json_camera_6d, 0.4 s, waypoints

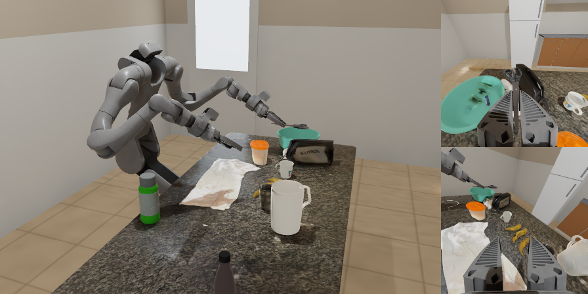R 61 1 1759, 76 44 47, 49 9 -87, 79. L 350 -126 2207, 80 59 -4, -28 32 -91, 17. Camera 829, 0 -94 -34
{"right": {"position": [0.061, 0.001, 1.759], "rotation": [0.428, -0.892, 0.144, 0.486, 0.093, -0.869], "gripper": 0.079}, "left": {"position": [0.350, -0.126, 2.207], "rotation": [0.527, -0.739, -0.419, -0.277, 0.317, -0.907], "gripper": 0.017}}

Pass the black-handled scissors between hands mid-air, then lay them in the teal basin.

{"right": {"position": [0.061, 0.000, 1.760], "rotation": [0.428, -0.893, 0.141, 0.486, 0.097, -0.869], "gripper": 0.080}, "left": {"position": [0.380, -0.140, 2.263], "rotation": [0.587, -0.746, -0.316, -0.091, 0.328, -0.940], "gripper": 0.002}}
